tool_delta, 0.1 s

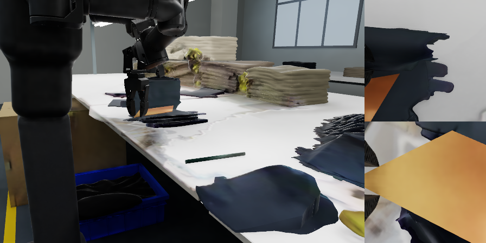R -176 242 1106, 0 100 0, 91 0 -42, 35. L -101 103 1339, 30 94 17, 49 0 -87, 9. Camera 300, 0 24 97, 100 -1 0

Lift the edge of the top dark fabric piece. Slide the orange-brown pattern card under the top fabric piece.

R504480500500500491465 L500500500500500500491
